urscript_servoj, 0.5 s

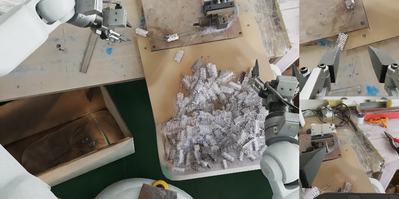R joints -64 44 20 132 54 -33 32, 533 -214 173, 95 13 -27, 14 -99 0, 98. L joints -28 -29 69 -87 -44 18 52, 559 216 74, 24 -55 -80, -97 -23 -13, 43. Camera 109 30 1090, 25 6 -97, 25 -97 0
servoj([-1.1248, 0.7733, 0.3425, 2.3102, 0.9492, -0.5798, 0.5582]) # right
rq_move(0) # right
servoj([-0.4950, -0.5084, 1.1962, -1.5140, -0.7621, 0.3116, 0.9089]) # left
rq_move(142) # left

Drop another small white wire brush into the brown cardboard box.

servoj([-0.5252, -0.6834, 1.2377, -1.2653, -0.6415, 0.1021, 1.1047]) # left
